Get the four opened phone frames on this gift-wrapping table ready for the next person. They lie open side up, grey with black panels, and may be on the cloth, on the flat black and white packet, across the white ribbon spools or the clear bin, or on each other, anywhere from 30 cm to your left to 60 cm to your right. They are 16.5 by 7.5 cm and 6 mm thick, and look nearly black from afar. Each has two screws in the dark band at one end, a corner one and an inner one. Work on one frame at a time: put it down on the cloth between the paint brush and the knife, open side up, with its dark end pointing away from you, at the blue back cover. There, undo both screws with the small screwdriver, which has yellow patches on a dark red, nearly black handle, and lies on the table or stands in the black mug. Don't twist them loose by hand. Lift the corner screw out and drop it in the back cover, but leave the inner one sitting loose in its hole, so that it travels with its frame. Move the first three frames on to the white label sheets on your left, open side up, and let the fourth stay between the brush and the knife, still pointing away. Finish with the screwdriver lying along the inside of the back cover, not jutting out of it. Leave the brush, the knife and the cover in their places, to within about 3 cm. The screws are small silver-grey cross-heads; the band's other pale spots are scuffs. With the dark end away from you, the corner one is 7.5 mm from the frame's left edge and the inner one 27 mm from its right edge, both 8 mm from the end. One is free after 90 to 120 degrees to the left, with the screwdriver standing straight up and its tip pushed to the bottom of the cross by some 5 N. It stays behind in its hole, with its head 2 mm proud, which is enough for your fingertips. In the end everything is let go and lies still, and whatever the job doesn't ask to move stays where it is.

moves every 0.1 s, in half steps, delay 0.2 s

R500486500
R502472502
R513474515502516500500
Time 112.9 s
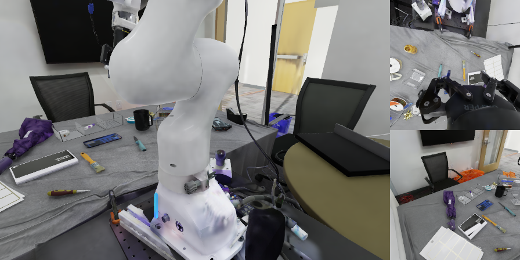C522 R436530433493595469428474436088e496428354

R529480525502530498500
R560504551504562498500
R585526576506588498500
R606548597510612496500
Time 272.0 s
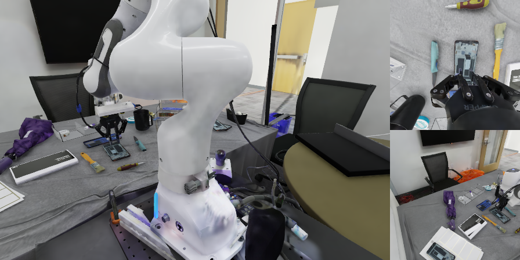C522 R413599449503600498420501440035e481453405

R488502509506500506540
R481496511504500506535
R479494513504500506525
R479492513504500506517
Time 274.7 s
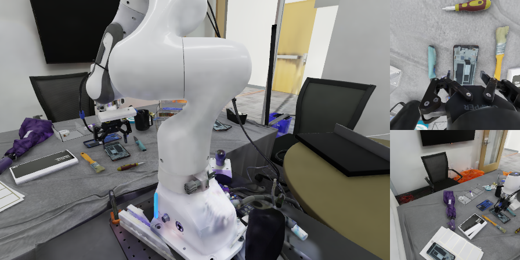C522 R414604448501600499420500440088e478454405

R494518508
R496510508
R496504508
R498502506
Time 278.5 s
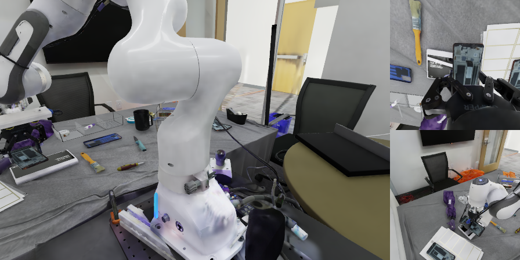C522 R347592401498600502446500416076e447461392

R354512413496480496490e400596451
R385534437496484494490
R412552454496486494490
R449570480494490494490
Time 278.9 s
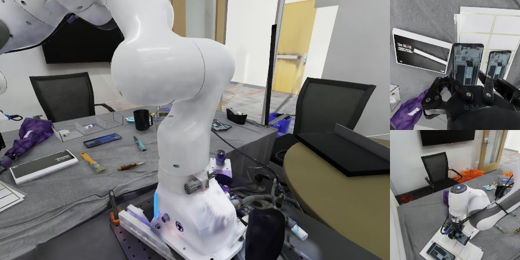C522 R325593386497600502453501412076e434472386

R474578497494492494490
R492566510494494494490
R495548512496494496490
R496528510498494498490
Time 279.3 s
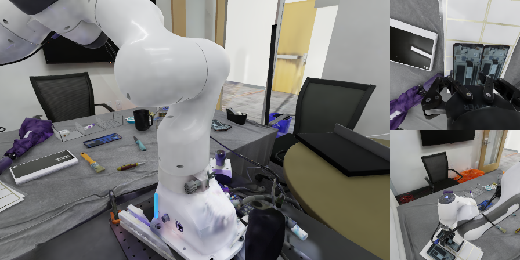C522 R319603382499600501455500411076e427482383

R494514506498494498490
R494508504498494500490
R496506504498494500490
R498506504500494498490
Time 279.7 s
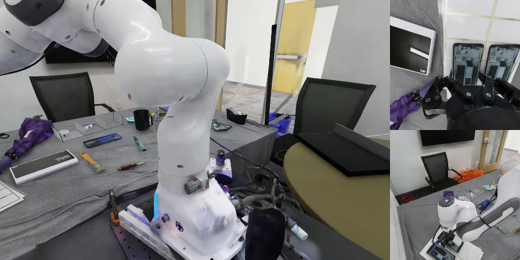C522 R319607383500600500455500411076e426486384

R498506504500494498490
R498504502500494498490
R500504502498494498490
R500502502498494498490
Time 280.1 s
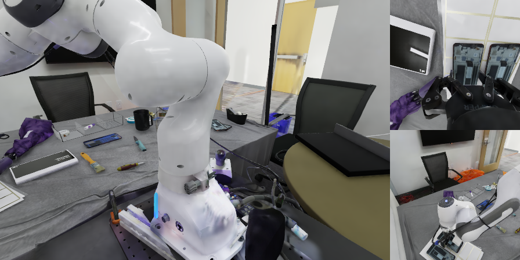C522 R319607383500600501455500411076e425487383

R500502504498494498490
hold
hold
R504500498
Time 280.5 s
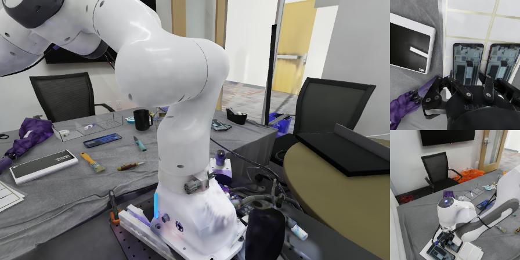C522 R318608383499600501457500410076e425487383

R504500496
R504498496
R502498496
R502498496
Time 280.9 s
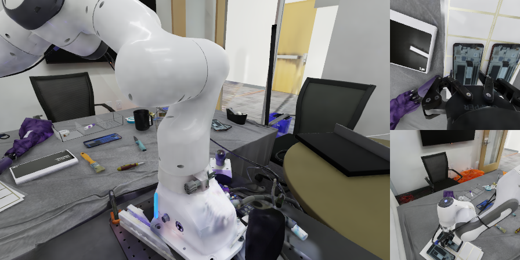C522 R319608383500600500458500409076e425488383

hold
hold
hold
hold
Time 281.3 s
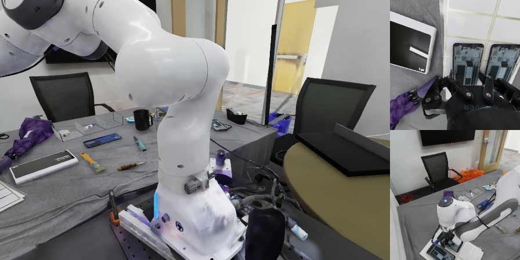C522 R319608383500600500457500410076e425488383

R502498502500500500514
R502498502500500500513
R502482502500500500513
R502468500500500500506
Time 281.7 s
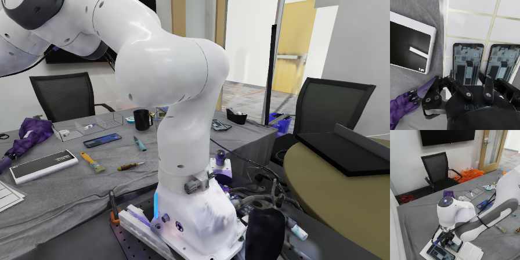C522 R319608383500600500457500410082e425487383

R506432502
R510400502
R541400522500504500500
R574412539500506500500
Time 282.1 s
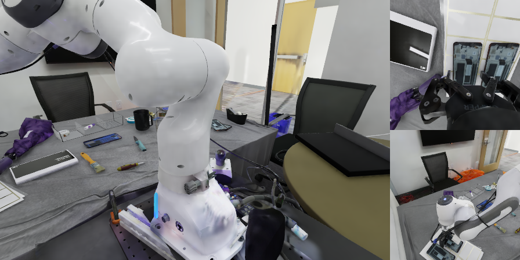C522 R317603383500600500457500410088e426484384

R627442568500510498500
R666466588500514498500
R686478597500516500500
R694480595500518502500e621374524
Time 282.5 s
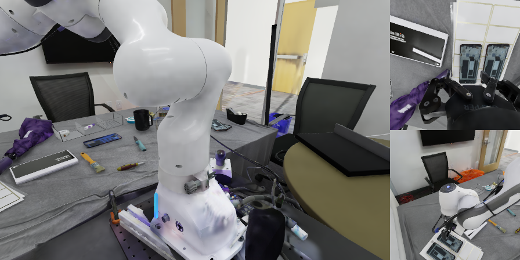C522 R326592392501600500453501412088e434474387

R696476589500516504500e620378508
R694472585500516504500
R692470585502516504500
R690470585504516504500
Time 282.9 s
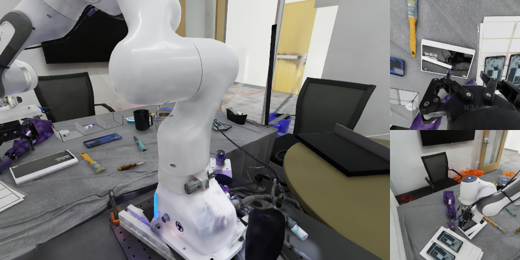C522 R351591410502600498445499417088e448461392

R688470587504516504500
R684472585504514504500
R680472584504514504500
R676472584504514504500
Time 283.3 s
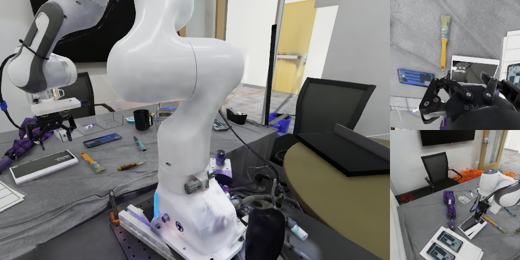C522 R377589426502600498437499422088e462451393

R674474586506514504500e574444459
R670474586506514504500e568452459
R668474586506514504500
R664474584506514504500
